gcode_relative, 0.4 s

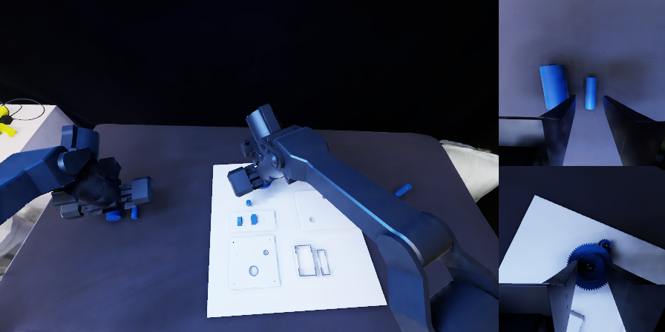R 476 -1 62, 36 19 -92, 46 -89 0, 29. L 394 343 47, 17 4 -98, 23 -97 0, 33. Camera 186 22 548, 55 2 -84, 1 -100 -1

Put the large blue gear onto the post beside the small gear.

T1 G91 G1 X-0.1 Y-1.7 Z-1.6 A0.0 B0.1 C-0.2 S0.0
T2 G91 G1 X0.0 Y0.0 Z0.0 A0.0 B0.0 C0.0 S33.0
